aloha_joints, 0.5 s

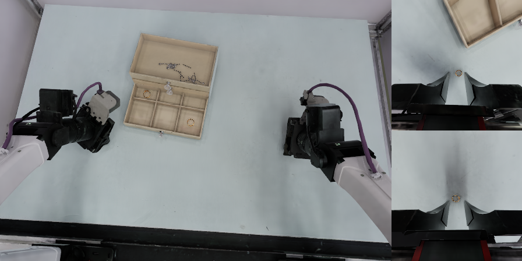R joints 9 94 50 -20 5 10, 329 -263 28, 44 -3 -90, -3 -100 1, 40. L joints 1 95 50 -22 16 34, 328 281 29, 38 -27 -88, -59 -81 0, 39. Camera 147 1 753, 28 2 -96, 6 -100 0
[0.017, 1.661, 0.881, -0.391, 0.278, 0.585, 0.45, 0.155, 1.645, 0.872, -0.346, 0.090, 0.170, 0.46]

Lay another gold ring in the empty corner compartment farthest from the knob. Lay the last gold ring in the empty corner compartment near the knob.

[0.015, 1.659, 0.858, -0.389, 0.274, 0.583, 0.46, 0.158, 1.663, 0.863, -0.317, 0.088, 0.173, 0.47]
